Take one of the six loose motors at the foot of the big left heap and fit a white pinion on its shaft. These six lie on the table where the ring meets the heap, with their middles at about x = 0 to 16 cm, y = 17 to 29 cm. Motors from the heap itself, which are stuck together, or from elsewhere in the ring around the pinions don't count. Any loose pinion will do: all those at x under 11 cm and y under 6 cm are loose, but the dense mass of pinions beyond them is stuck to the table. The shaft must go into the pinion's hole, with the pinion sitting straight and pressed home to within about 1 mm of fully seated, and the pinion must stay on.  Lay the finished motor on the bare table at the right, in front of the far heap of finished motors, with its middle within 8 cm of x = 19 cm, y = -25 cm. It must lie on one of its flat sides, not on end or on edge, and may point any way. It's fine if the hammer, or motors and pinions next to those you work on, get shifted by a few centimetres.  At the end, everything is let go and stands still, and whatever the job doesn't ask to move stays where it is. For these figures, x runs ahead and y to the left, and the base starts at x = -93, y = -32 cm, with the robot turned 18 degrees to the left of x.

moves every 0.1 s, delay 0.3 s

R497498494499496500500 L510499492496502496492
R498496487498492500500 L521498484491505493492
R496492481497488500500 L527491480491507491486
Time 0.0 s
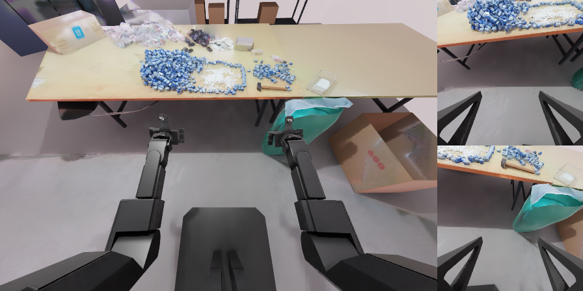C561 R575635347510557581599484499099e580606230 L437630348490554584599512504099e434607230

R500494475496486499500 L530490477490507490491
R502495484498492498500 L519493485495504494495
R500495484498492498500 L522492486495504493491
R492494480497487500500 L529496478490506490491
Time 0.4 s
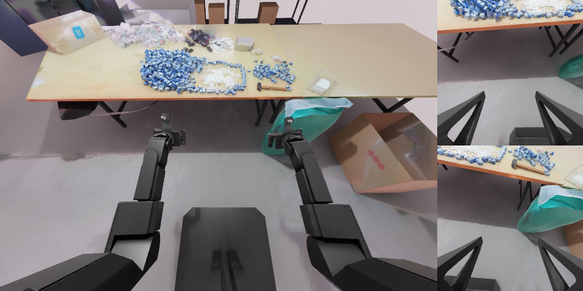C561 R571633343498560580598487512099e583606227 L444631342501566575600502497084e434607229

R499497483498491499500 L522494485495504494494
R503497483497492498500 L522494485495504494490
R494495479496488500500 L528495479490507490490
R500495484498491498500 L523494485495505493495
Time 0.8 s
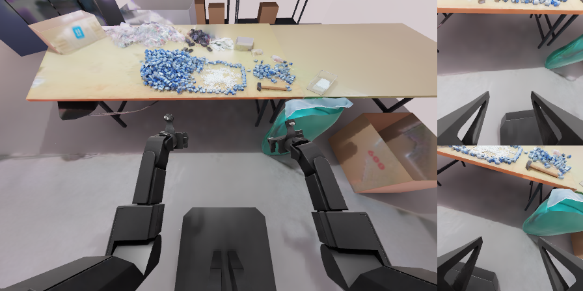C561 R569630337486561578596489526099e590603223 L452629336513574566599491491072e435607227

R501497483498491498500 L521494485494504494491
R493495479497487500500 L528496477489506491491
R499497483497491498500 L523494486495504492494
R501498483497492497500 L523494485495504493491
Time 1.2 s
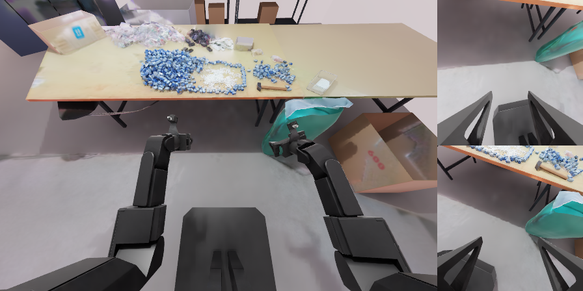C561 R567628332476563574592490538099e596600220 L460628330524579556597481486060e437608227

R493496479496488500500 L529496477489506491491
R498497483497491499500 L523496484494504493494e496500499
R501497484498491498500 L525495485494505492490e492499501
R494496479497487499500 L527496476489508492490
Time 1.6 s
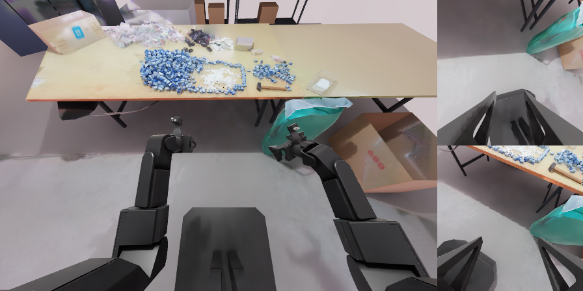C561 R564626325465565567585493552099e601597219 L467627323535583543594469483045e439608227

R499498483497491498500 L516497485494505495495
R499498483497491498500 L521495485495505493491e489498502
R493496478496488500500 L528495479490506491491e487497504
R499498483497491498500 L518497483494506497494
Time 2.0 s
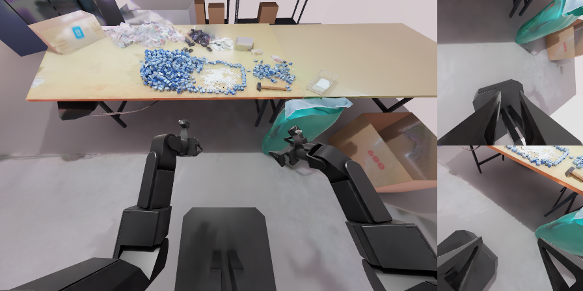C561 R562623319455567559576494564099e608593218 L477626316548583529588456482032e439608227

R501499485498492498500 L514495488496504496491
R497499484497491499500 L517495485494505494491e486497506
R498499484497492498500 L520495486494505494495e482496509
R500500488498494498500 L510498489497505499500
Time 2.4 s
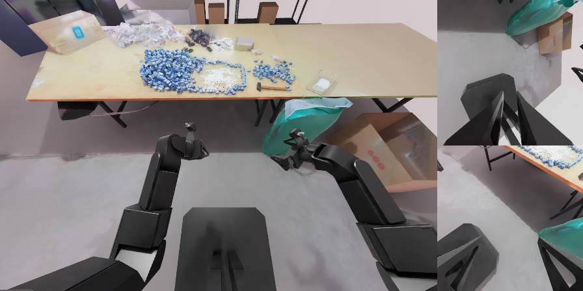C561 R559621314448568552568497573099e612590218 L485625310557580518582446483020e437608228

R499500489498495499500 L508494495498503497495
R500500490498495499500 L510494494498503496495e485495509
R500500491498496499500 L510495495498502497500e480493512
R501500492498496499500 L504498495499504501500
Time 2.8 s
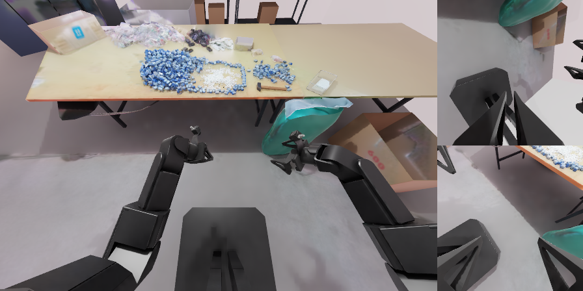C561 R558620310443569546561498579099e615588218 L490625305563577508578439485011e433607230

R500500493499496499500 L506495496499503498500
R502500494499497498500 L509495495499503497500e486494510
R501499494499497498500 L509496494498502498500e482492512
R501499495499497499500 L501499496500503502500
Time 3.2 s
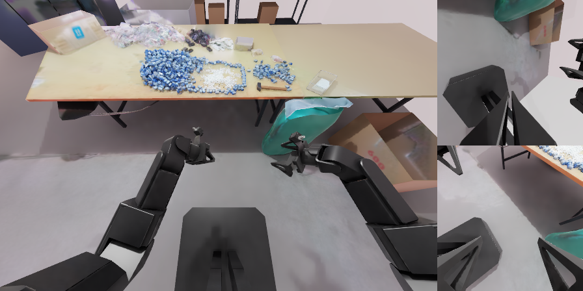C561 R557620308440569541557500582099e617587219 L493624303566575504575435486005e428605232

R502500497 L502496499
R503501498 L504497499e494497504
R503501498 L503496499e494497504
R503501498 L500497499
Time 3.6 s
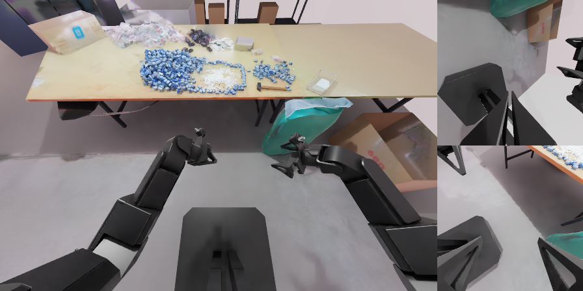C561 R556619306439569539555501584099e618586219 L495624302567574500573433487005e425603235

R502500499 L500497500
hold
hold
B505499502
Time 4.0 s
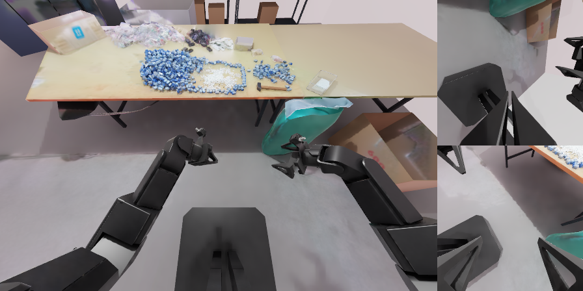C561 R557619306440570539555501584099e618585219 L496623302568573500573433486005e424603236

B510498505
B515497507
B519496508
B520495508
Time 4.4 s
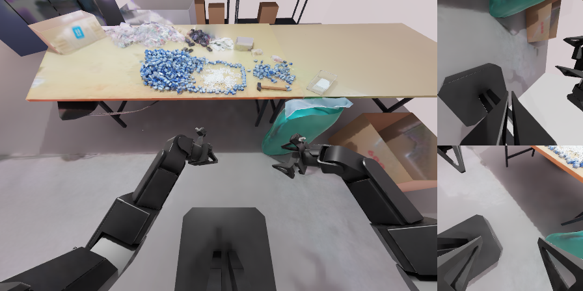C561 R557619306440570538554501584099e618585219 L496623302568574500573433485005e423603236

B520495508
B520495508
B520495509
B520495509
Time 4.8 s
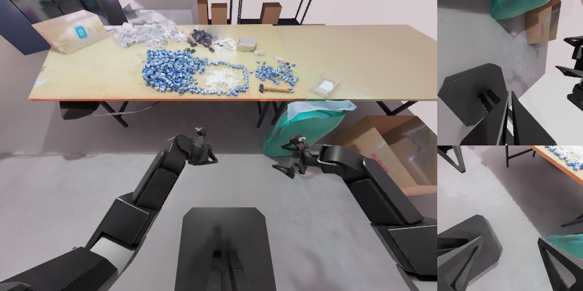C561 R557619306440570538554501584099e618585219 L496623302568574500573433485005e423603236

B520495509
B520495509
B520495509
B520494509
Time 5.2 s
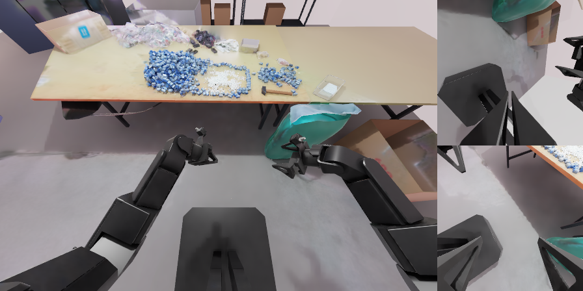C561 R557619306440570538554501584099e618585219 L496623302568574500573433485005e423603236

B520494508
B520494508
B520495508
B520495509
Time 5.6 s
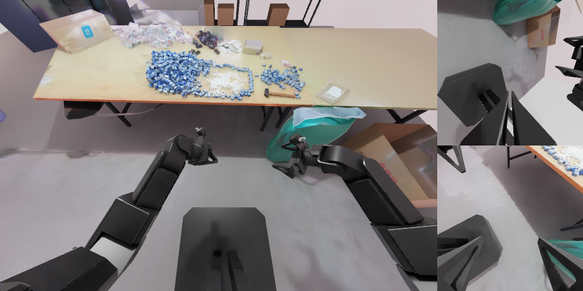C561 R557619306440570538554501584099e618585219 L496623302568574500573433485005e423603236

B520495509
B520495509
B520495509
B520495509
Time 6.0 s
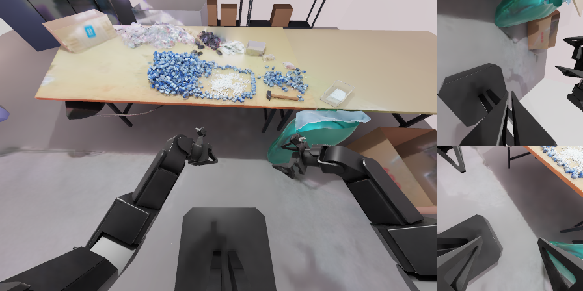C561 R557619306440570538554501584099e618585219 L496623302568574500573433485005e423603236

B520495509
B520495509
B520494508
B520494508
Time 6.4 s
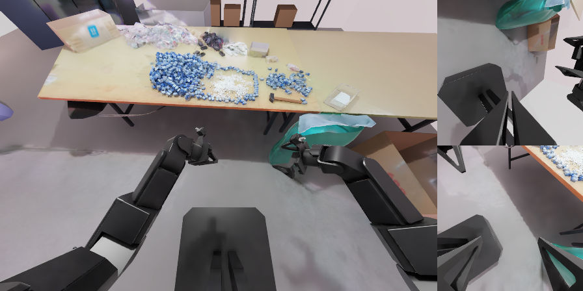C561 R557619306440570538554501584099e618585219 L496623302568574500573433485005e423603236

B520494508
B521495509
B521495509
B521495509
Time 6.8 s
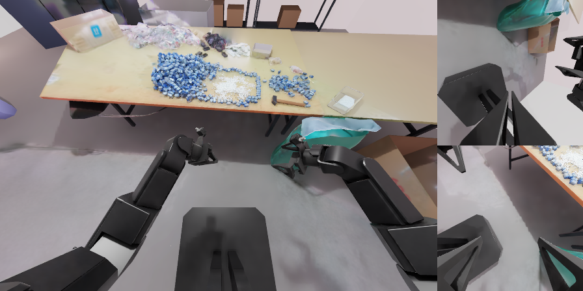C561 R557619306440570538554501584099e618585219 L496623302568574500573433485005e423603236

B520495509
B520495509
B520494508
B520494508
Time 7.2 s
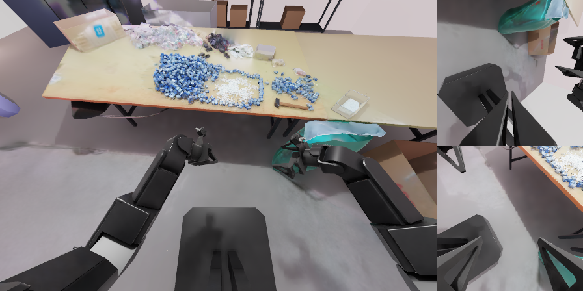C561 R557619306440570538554501584099e618585219 L496623302568574500573433485005e423603236

B520494509
B520495509
B520495509
B520495509
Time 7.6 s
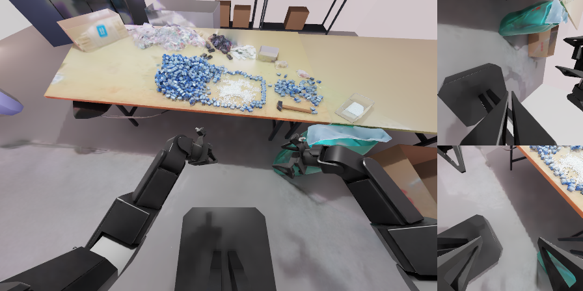C561 R557619306440570538554501584099e618585219 L496623302568574500573433485005e423603236

B520495509
B520495509
B520494508
B520494508
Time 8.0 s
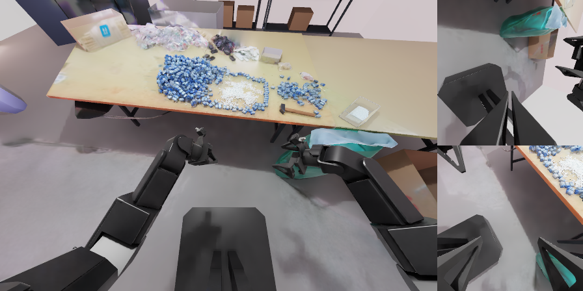C561 R557619306440570538554501584099e618585219 L496623302568574500573433485005e423603236

B520494508
B520495509
B520495509
B520495509
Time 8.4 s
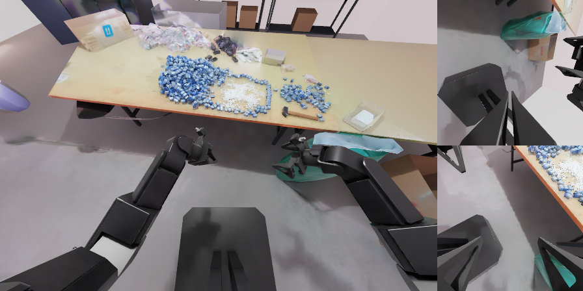C561 R557619306440570538554501584099e618585219 L496623302568574500573433485005e423603236

B520495509
B520495508
B520495508
B520495508
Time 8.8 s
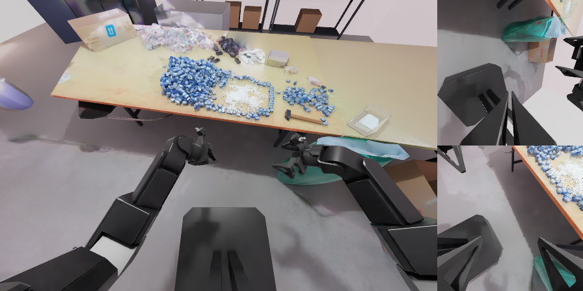C561 R557619306440570538554501584099e618585219 L496623302568574500573433485005e423603236

B520495509
B520495509
B520495509
B520495509
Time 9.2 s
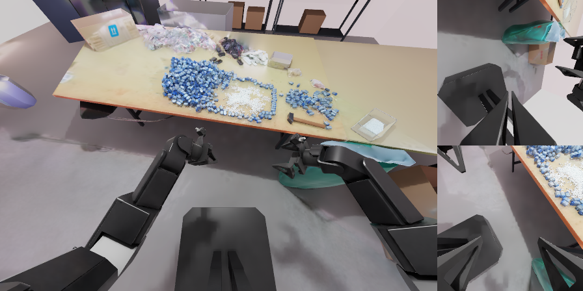C561 R557619306440570538554501584099e618585219 L496623302568574500573433485005e423603236

B520495509
B520495509
B520495509
B520495508
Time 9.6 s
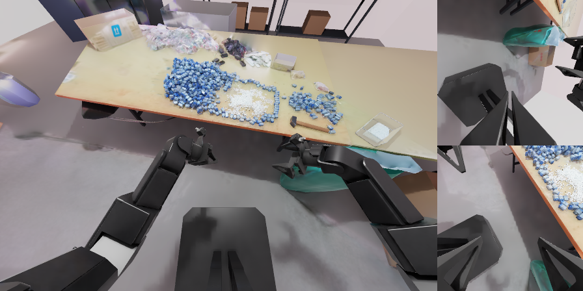C561 R557619306440570538554501584099e618585219 L496623302568574500573433485005e423603236

B520495508
B520495508
B520496509
B520496509
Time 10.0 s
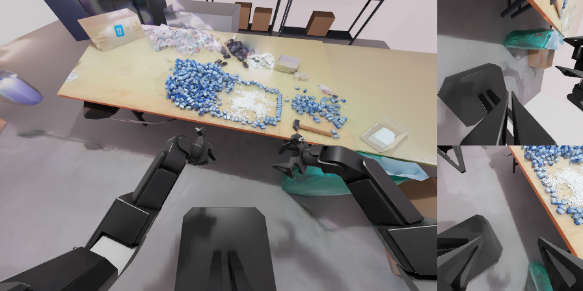C561 R557619306440570538554501584099e618585219 L496623302568574500573433485005e423603236

B520496509
B520496509
B520497509
B520497509
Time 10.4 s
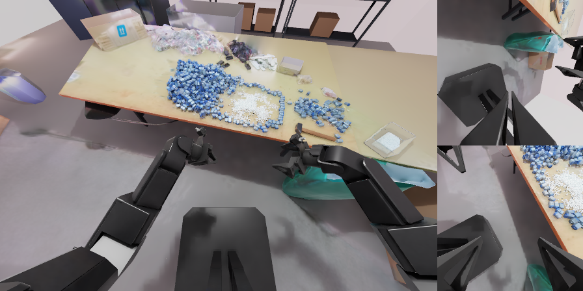C561 R557619306440570538554501584099e618585219 L496623302568574500573433485005e423603236

B520497509
B520497509
B521497508
B521497508
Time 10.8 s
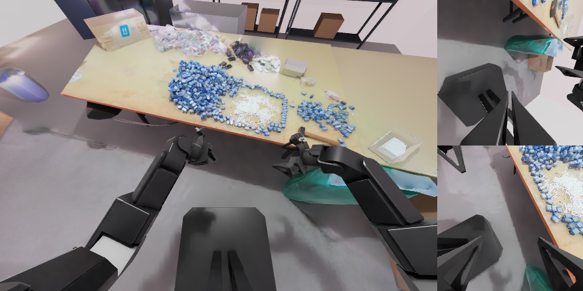C561 R557619306440570538554501584099e618585219 L496623302568574500573433485005e423603236

B521497508
B521497509
B520497509
B520497509
